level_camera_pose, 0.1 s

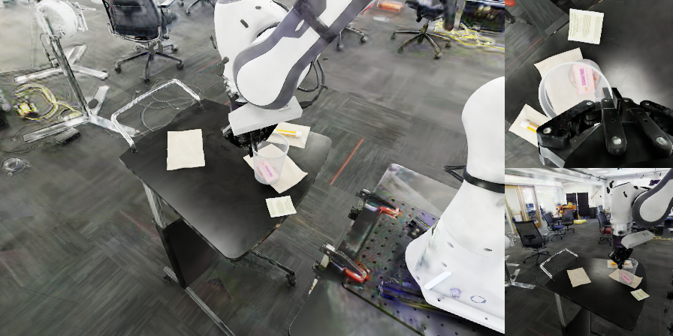R 2 497 538, 8 100 3, -94 8 -32, 4. Camera 624, 0 72 69, 100 0 0
R501624384508600503406508468004

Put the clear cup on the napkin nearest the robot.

R506625396509600503406510467000
